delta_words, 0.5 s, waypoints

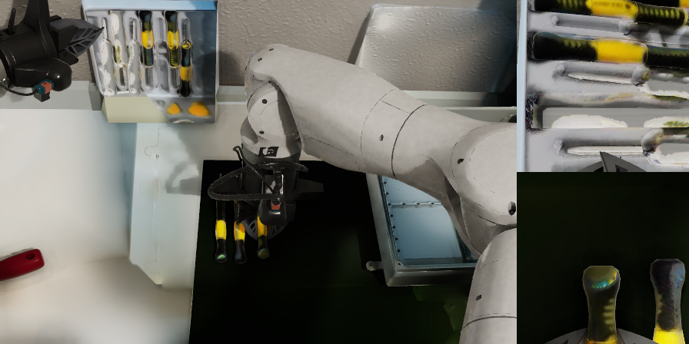R 85 899 433, 1 96 -28, -100 0 -5, 14. L -157 735 641, 64 32 70, -8 93 -36, 0. Camera 922, 8 86 50, 100 -9 0

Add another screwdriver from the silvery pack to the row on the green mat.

R left 2 down 3 tipaway 0 open 15 L right 0 tipaway 0 open 1
